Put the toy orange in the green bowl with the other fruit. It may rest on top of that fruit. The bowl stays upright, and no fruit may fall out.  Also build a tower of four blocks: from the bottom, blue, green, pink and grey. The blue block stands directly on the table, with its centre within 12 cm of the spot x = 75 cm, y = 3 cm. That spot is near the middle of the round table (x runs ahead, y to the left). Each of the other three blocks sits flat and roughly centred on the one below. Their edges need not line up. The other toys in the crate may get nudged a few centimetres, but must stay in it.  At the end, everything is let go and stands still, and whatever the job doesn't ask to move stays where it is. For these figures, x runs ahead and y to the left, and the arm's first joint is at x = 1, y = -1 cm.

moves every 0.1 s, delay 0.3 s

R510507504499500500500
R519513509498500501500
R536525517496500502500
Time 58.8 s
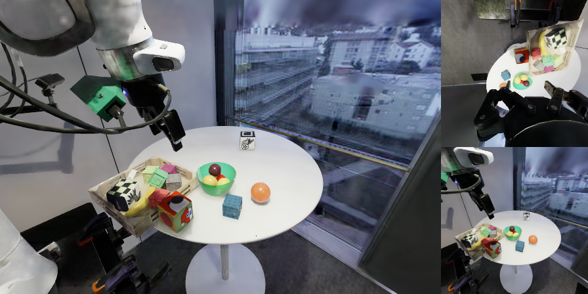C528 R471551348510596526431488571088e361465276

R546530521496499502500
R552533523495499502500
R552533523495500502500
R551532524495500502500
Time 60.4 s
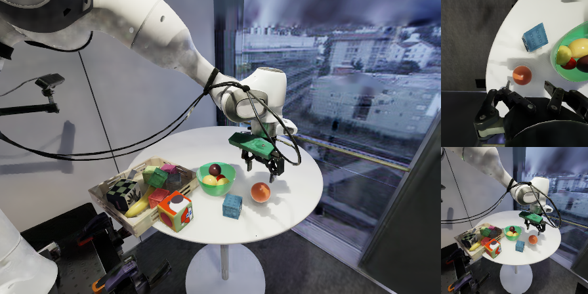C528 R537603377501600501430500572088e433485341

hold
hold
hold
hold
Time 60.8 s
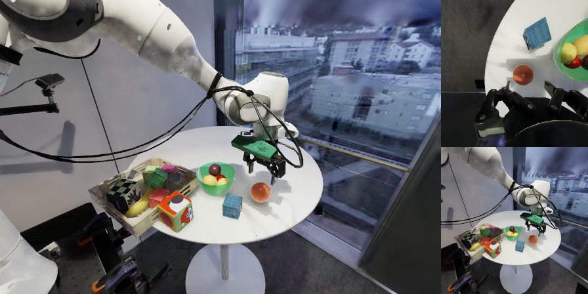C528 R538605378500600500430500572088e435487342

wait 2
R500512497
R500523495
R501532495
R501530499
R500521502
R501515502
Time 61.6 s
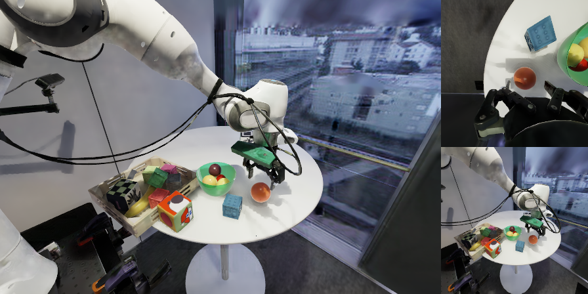C528 R538611376500600500430500572088e437489343

R501507501501500500460
R501502500501500500460
R501499500500500500460
R500499501500500500460
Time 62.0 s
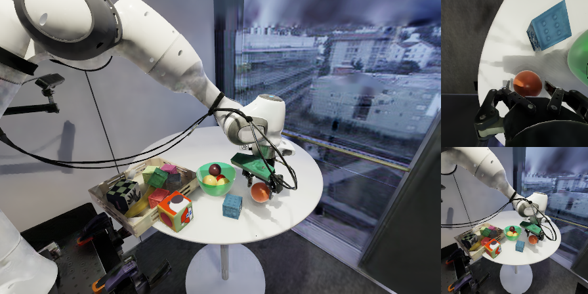C528 R538620376500600500431500572087e439494344

R500500501500500500460
R500500500500500500460
R500500500500500500460
hold
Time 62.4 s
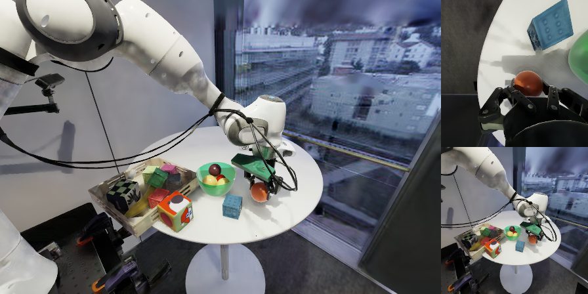C528 R538620376500600500430500572071e440494344

R500487500
R500474500
R494452501500496500490
R488441500500492500490
R468445503500490500490
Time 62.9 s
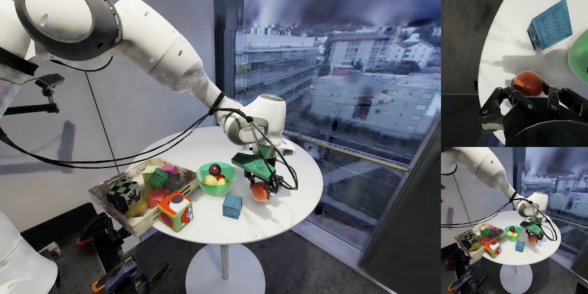C528 R538617376500600500431500572071e438492344

R453456505499489501490
R439476508499489500490
R436485509499489499490
R435498506500490499490
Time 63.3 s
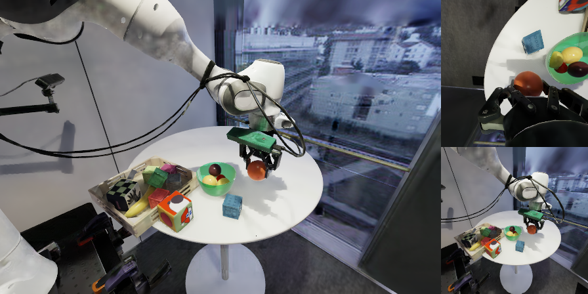C528 R531595378500600501423499563071e429479338

R436502508500490499490
R455513506500492499490
R472520503500494499490
R492516499500497500490
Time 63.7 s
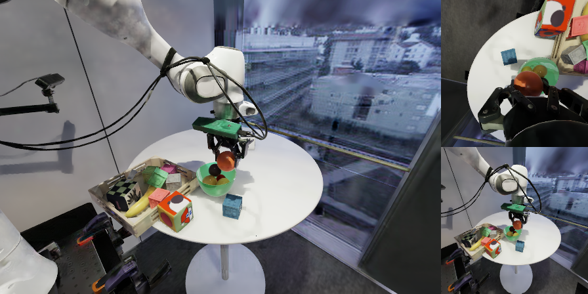C528 R504590382499600500413499550071e414467331

R498505500
R501496501
R499498501
hold
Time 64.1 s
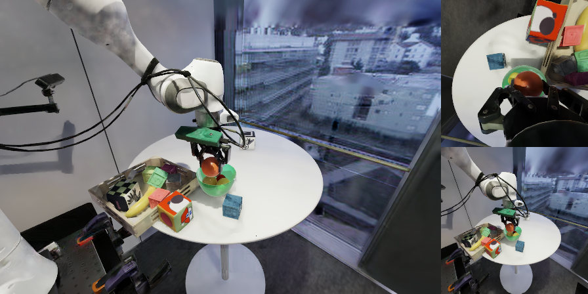C528 R494596383500600500410500544071e410465329

hold
hold
hold
hold
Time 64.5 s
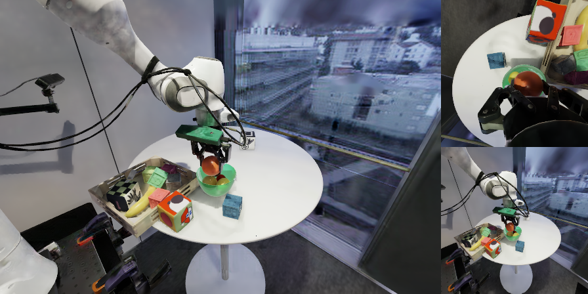C528 R494595383500600500410500544071e410465329

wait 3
R500508500
R499515501
R500522502
R500521502
R500517501
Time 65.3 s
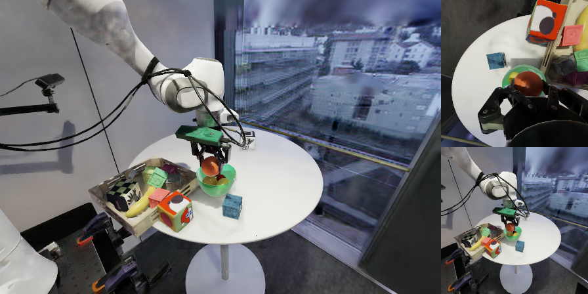C528 R494597383500600500410499544071e411465330

R500514501
R500508501
R501505501
R501502500500500500514
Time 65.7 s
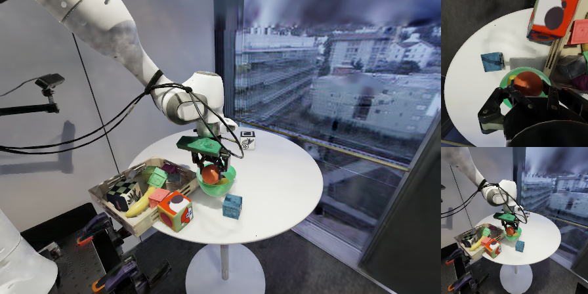C528 R494605384500600500410500544071e414468333

R500502501500500500510
R500501501500500500510
hold
hold
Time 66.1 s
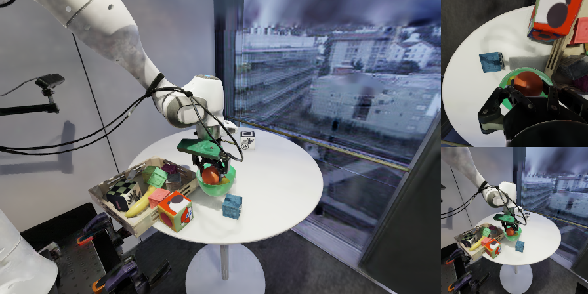C528 R494607384500600500410500544074e414469334

hold
R500490500
R500480500
R500462498500499500504
R500452497501498499500
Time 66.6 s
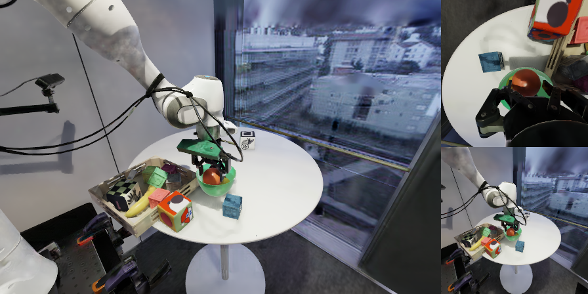C528 R494607384500600501410500544081e414468334

R511460482503497499500
R520474467504496498500
R529503456504495498500
R527518459504495498500
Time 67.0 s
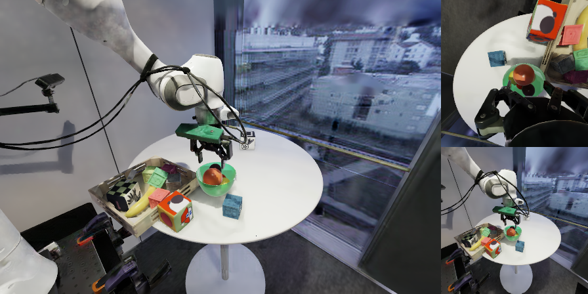C528 R495591383501600503409500542085e410464327

R524531467504496499500
R525534469505496498500
R516530482504496498500
R509525493503497499500
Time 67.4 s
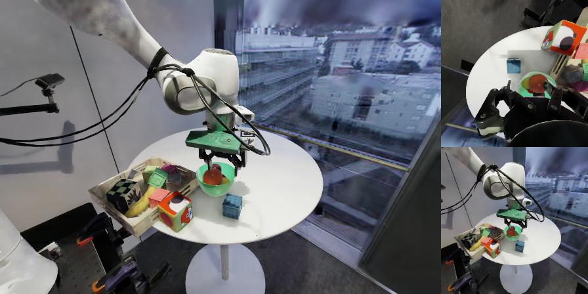C528 R506592367503600508407500536085e411464323

R502513503
R502503502
R500498499
hold
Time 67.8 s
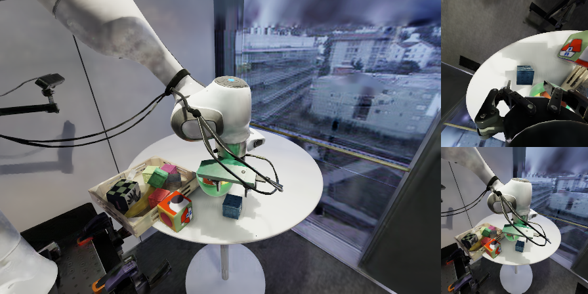C528 R511604360504599513405500532085e419468326

hold
hold
hold
R500508501
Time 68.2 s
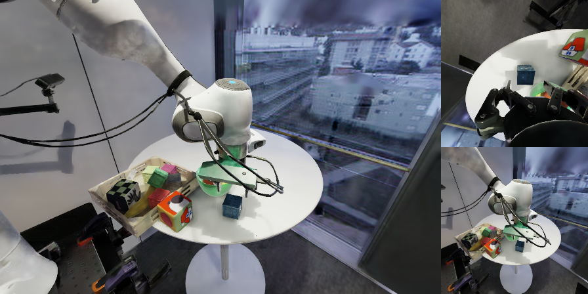C528 R512604360504599513405500532085e420468326

R500517503
R502525504
R503526504
R504522504
R503519504
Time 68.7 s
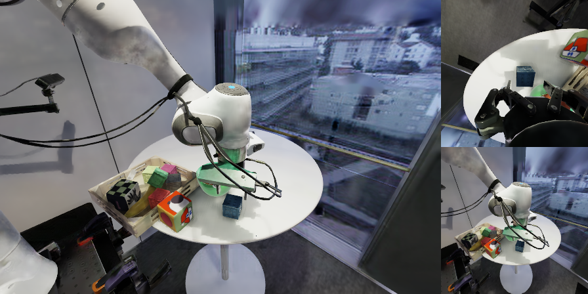C528 R511608360504599513405500532085e421469327

R503515503
R502513503
R502507501501501499460
R502503501501501500460
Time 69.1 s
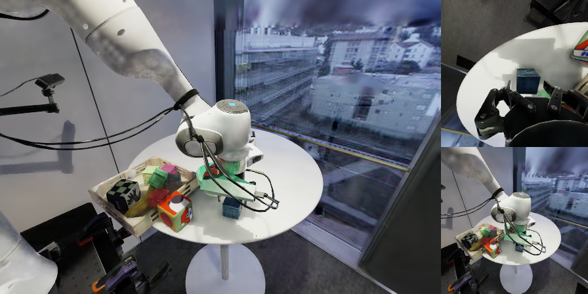C528 R512617361504599513405500532085e426474331

R501500500500500500460
R500500501500500500460
R500500501500500500460
R500501500500500500460
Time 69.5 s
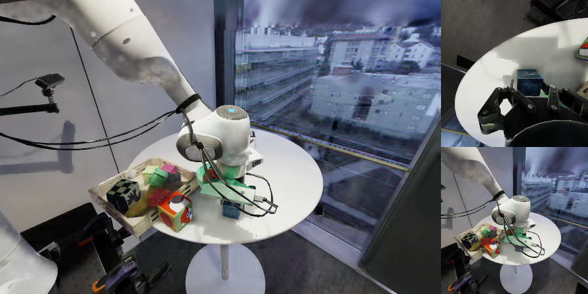C528 R512619362505599514405500532067e428475332

R500501500500500500460
R500501500500500500460
R500488500500500500460
R500475500
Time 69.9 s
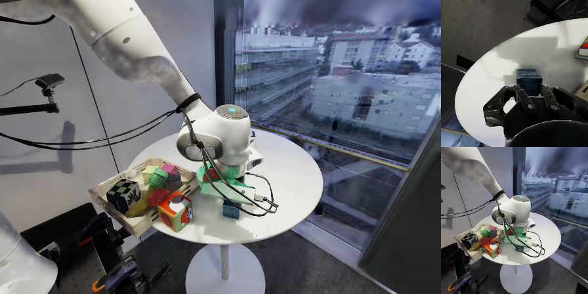C528 R512619362505599514405500532046e428475331

R499451501500503500490
R497438501499506501490
R494435510499507501490
R492438518499507501490
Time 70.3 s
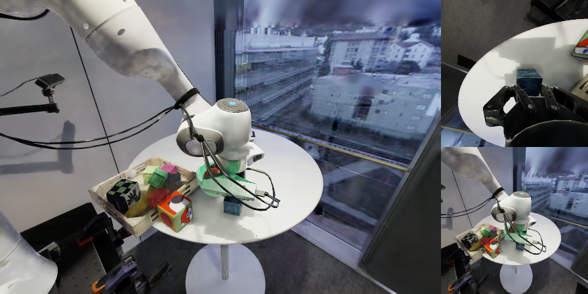C528 R513613362505599514406500533046e424472330

R489453536499507500490
R486463547498508500490
R483484559498508500490
R483496561498508500490
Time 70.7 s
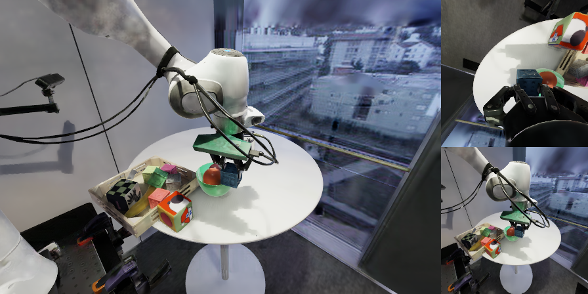C528 R511587369506599514409499542046e412464323

R485506560499508500490
R487507561499508499490
R486509561499507500490
R486511561499507500490
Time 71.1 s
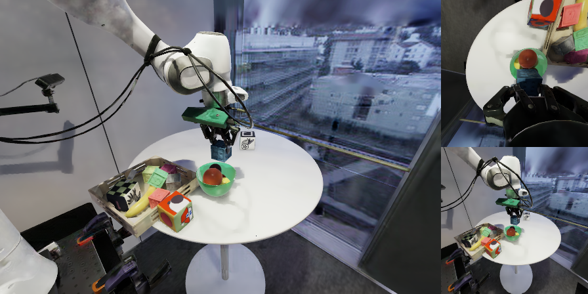C528 R503581393507599511415500552046e409464327

R488522557499508500490
R489530554499508499490
R494544541499508499490
R498551532499508500490
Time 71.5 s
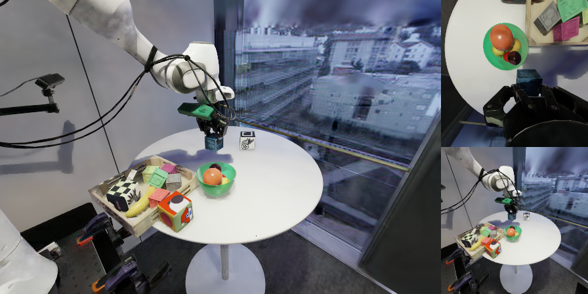C528 R496586419507599510421500561046e411470339

R502545517500506500490
R503535510501504500490
R501513503
hold
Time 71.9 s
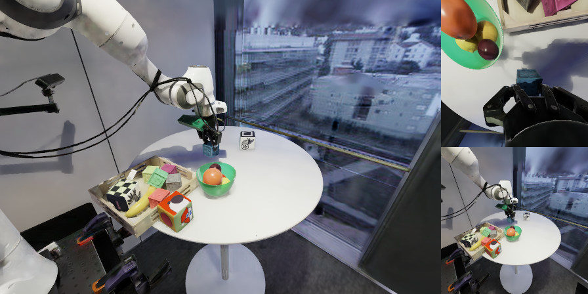C528 R492606434509599507428501570046e415481353

R501495501
R501497499
R501498499
hold
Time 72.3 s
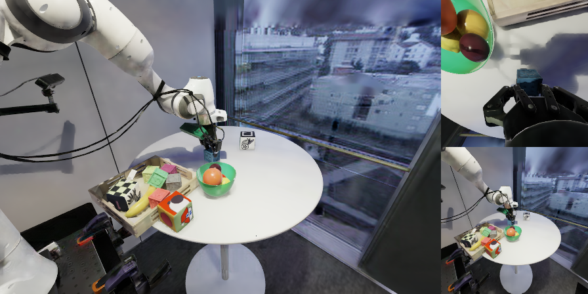C528 R492612436509599508430500571046e417486357

hold
hold
hold
hold
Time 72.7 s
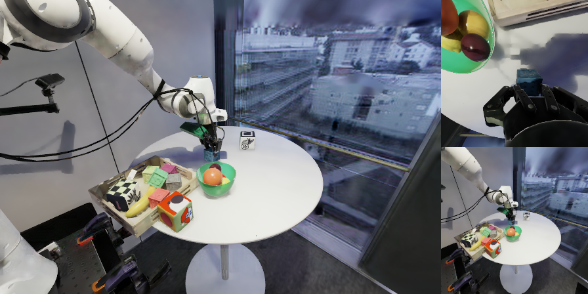C528 R492611436509599508430500572046e417485357

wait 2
R500508500
R500515500
R501519501
R501517502
R501508502
R501504501
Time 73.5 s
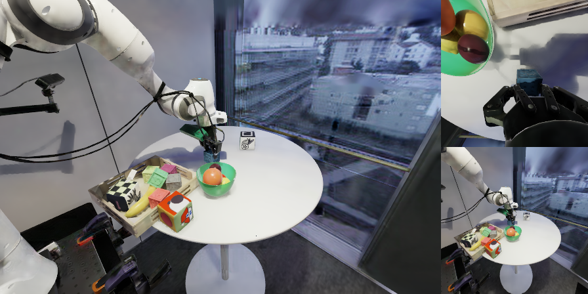C528 R492615435509599508430501571046e417486358

R501502501500500499531
R501502502500500499531
R501502501500500499531
R501501500500501500522
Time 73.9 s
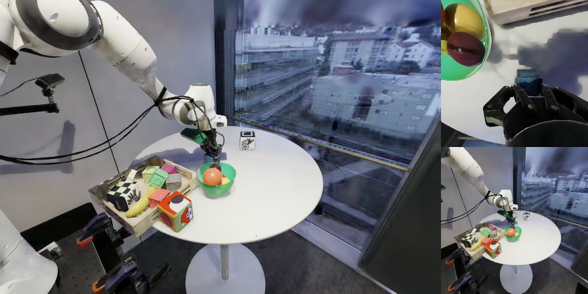C528 R492618435509599508430501571046e418488359

R501501500500500500514
R501501501500500500505
hold
hold
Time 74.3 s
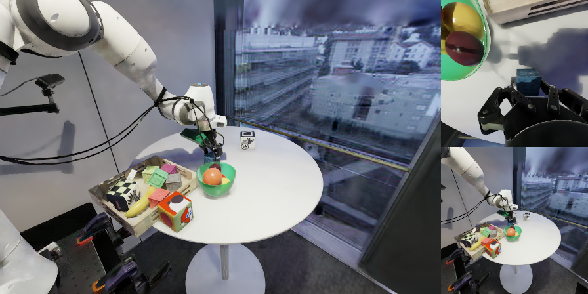C528 R492619436509599508430501572074e418489359

hold
hold
hold
R499489499
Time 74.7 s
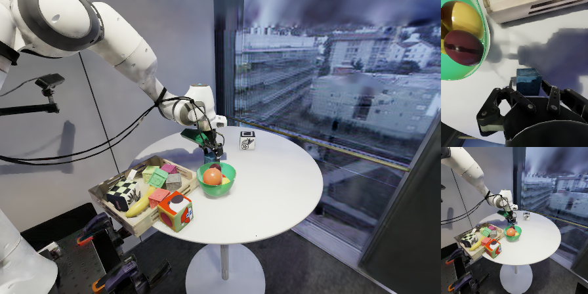C528 R493619436509599508430501572077e418488359

R498477498
R487462490497504502490
R477456482493509503490
R463463473490513504493
R455473468488516505500
R451482462487517505500
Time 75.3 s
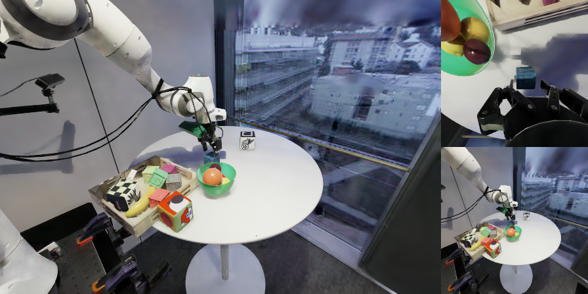C528 R490608434508600505433501574070e415483356

R452481463487517505500
R451481463488517505500
R451483463488517506500
R453490463488516505500
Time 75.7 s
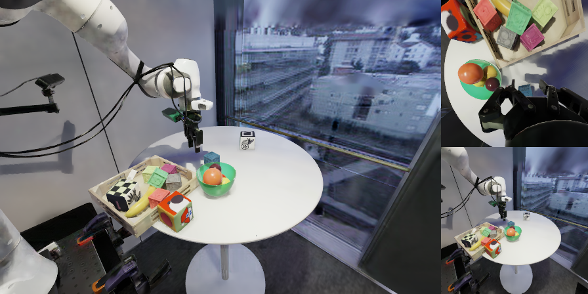C528 R471597421499599487452511587067e405473348

R453494465488515505500
R466504473491512504500
R477512481494509503500
R492511491497505501500
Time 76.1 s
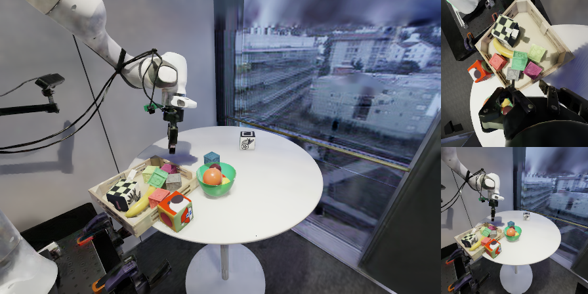C528 R451592406485595472473524593067e399467340

R498504497
R501498502
hold
hold
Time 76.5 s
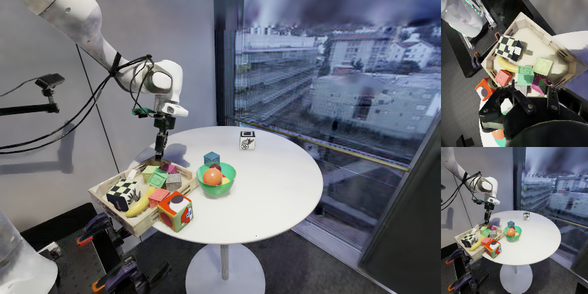C528 R443595399479592466483530594067e398466339

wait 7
R495507496502503501500
R489514493503506501500
R489521491502504501500
R492521493
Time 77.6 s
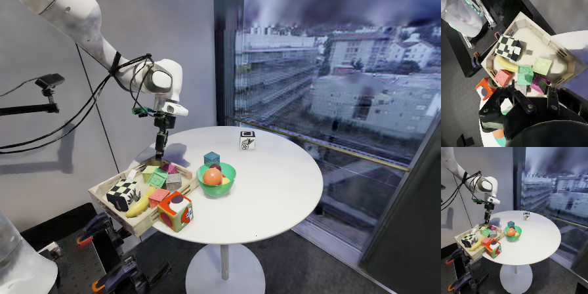C528 R443595399479592467483530594067e398466339

R494520496
R495520495
R496516496
R497513497
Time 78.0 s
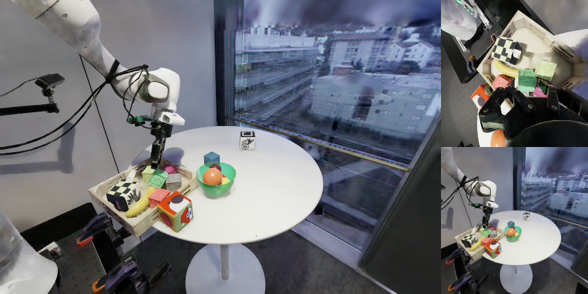C528 R439602396477592469487529595067e398466339

R499507500501500500460
R499503501501500500460
R500500501500500500460
R499500500500500501460
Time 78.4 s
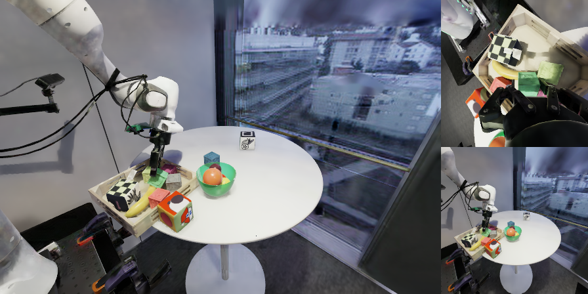C528 R438608394477592469487528595065e399467341

R499500500500500501460
R499501500500500501460
R499501500500500500460
R500501500500500500460
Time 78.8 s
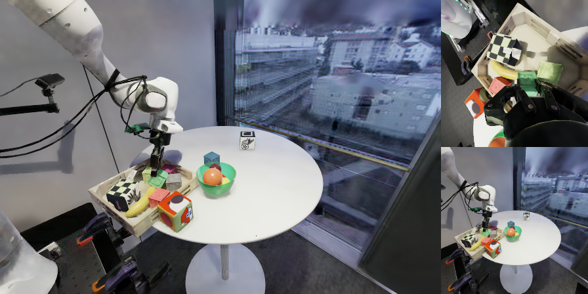C528 R438608394477593470487528595043e399467341

R500488500
R500475500
R507453504503496497490
R514442508506492494490
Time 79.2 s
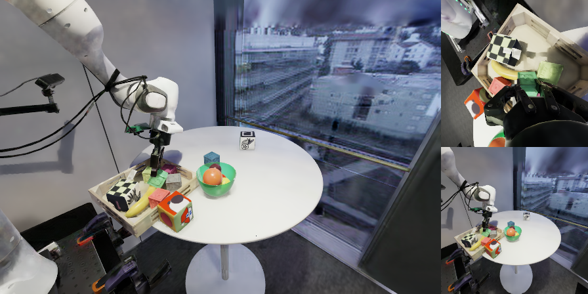C528 R437608394477593470487528595043e398466339

R532457520511486490490
R547478531513482488490
R558499539515481487490
R557502539514481487490
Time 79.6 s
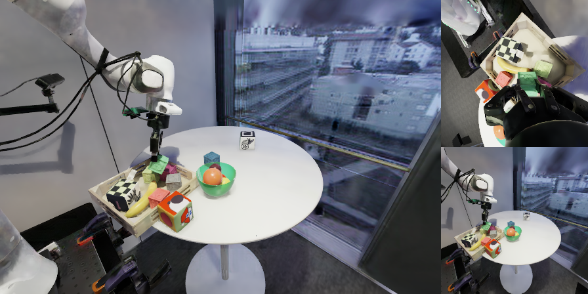C528 R442590398484596475480522595043e396462330

R557501539515481487490
R556503538515480487490
R555509538515481487490
R552513538515482488490
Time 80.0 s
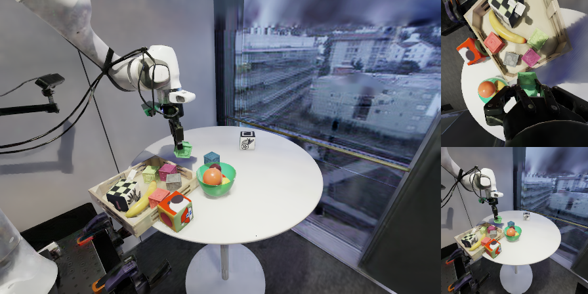C528 R464588413507600494456508590043e398463332

R537517530512485491490
R525519521510489493490
R510510510505494496490
R503500505502498499490
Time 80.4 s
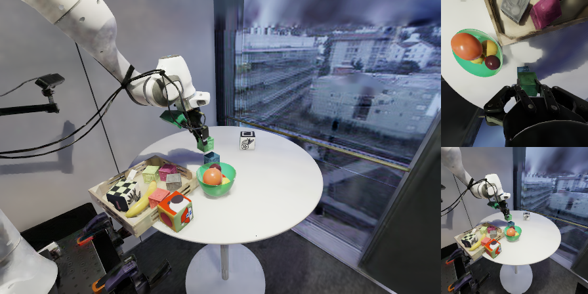C528 R485593428523596518434501575043e405468341

R499495501
R501494502
R501498500
R501498501
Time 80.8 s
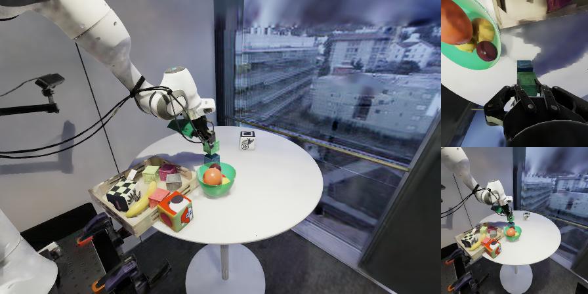C528 R489597432525593526429499570043e409472345

R501498501
hold
hold
hold
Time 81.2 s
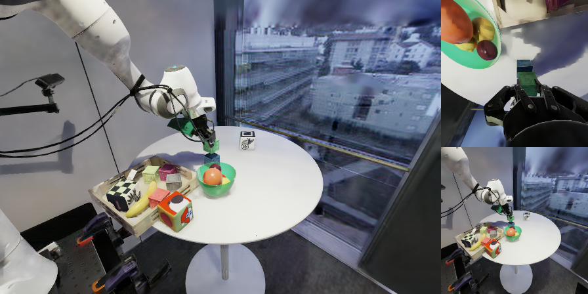C528 R490596432525593526429499570043e410472345

hold
R500507500499500502490
R500515500497500504490
R501518501498500503490
R502515503
R500509501
R500505500
R500502500500500500534
